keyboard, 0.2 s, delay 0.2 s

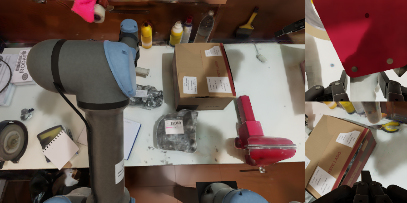R 541 513 573, -50 82 27, 81 33 49, 0. L -96 827 615, -1 100 0, 16 1 99, 48. Camera 890, 1 90 44, 100 -2 0

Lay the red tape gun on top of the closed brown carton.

L> d52 r78 s26 e13 x41
